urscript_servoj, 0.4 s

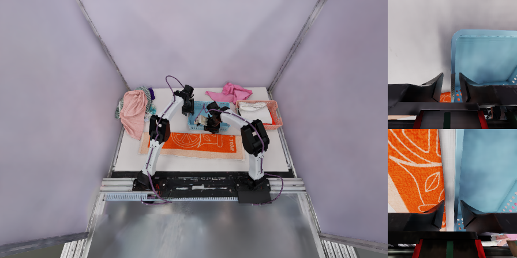R joints 30 117 86 -45 -12 -56, 362 -88 46, 10 30 -95, 99 -6 9, 41. L joints -24 145 134 -59 0 -22, 489 74 55, 31 -14 -94, -6 -99 13, 42. Camera -143 14 986, 48 3 -88, 0 -100 -3
servoj([0.5177, 2.0340, 1.4970, -0.7806, -0.2068, -0.9810]) # right
rq_move(137) # right
servoj([-0.4226, 2.5244, 2.3428, -1.0377, -0.0039, -0.3760]) # left
rq_move(134) # left

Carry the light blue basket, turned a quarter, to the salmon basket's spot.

servoj([0.5216, 2.0339, 1.4985, -0.7352, -0.2001, -0.9716]) # right
rq_move(255) # right
servoj([-0.4293, 2.5235, 2.3162, -0.9975, -0.0095, -0.3796]) # left
rq_move(255) # left
